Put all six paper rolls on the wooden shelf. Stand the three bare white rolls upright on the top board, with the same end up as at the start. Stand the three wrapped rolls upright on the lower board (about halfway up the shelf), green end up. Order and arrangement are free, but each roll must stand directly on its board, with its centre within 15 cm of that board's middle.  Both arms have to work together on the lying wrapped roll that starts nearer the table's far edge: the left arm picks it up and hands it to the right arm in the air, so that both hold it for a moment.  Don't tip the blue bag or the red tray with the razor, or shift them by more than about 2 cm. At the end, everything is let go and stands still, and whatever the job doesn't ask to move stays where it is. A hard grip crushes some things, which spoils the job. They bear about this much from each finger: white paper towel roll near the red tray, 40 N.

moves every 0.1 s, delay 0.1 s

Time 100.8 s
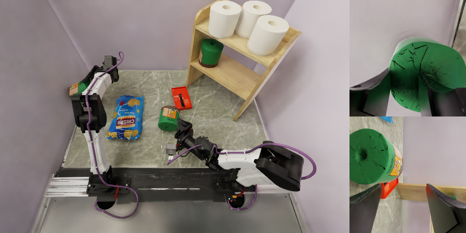C559 R511679337430517569495402520070 L385673402410536525537593499038

R485521489502496499500
R487509492504498502500
R488502495505499504500
R490501496504499504500
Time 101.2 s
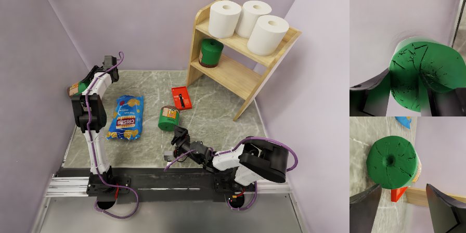C559 R508687334429522567490403521070 L385673402410536525537593499038

R491502496504499504500
R492502496503499503500
R491503496503499503500
R492504496503499503500
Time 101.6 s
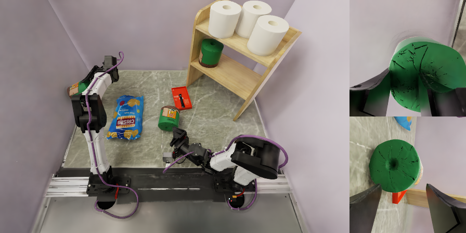C559 R507688334429521567491402520070 L385673402410536525537593499038

R493502497503499503500
R494500497503499503500
R495496498503499503500
R495497498503499503500
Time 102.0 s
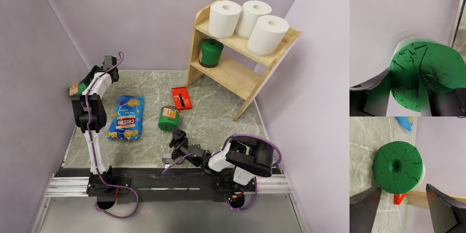C559 R506689333429519567492402520070 L385673402410536525537593499038

R495499497502499502500
R495499497
R496499498
R497497499
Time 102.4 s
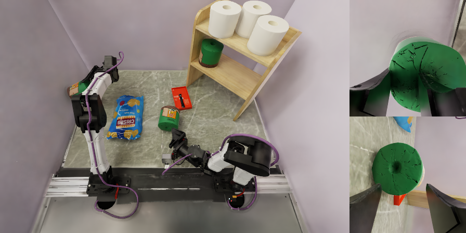C559 R505690332428519567492402519070 L385673402410536525537593499038

R498496501
R499498500
hold
hold
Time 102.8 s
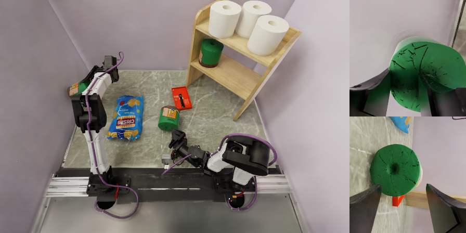C559 R505689333428516567494402518070 L385673402410536525537593499038

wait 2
R494501508
R489500514
R485499519
R486496518
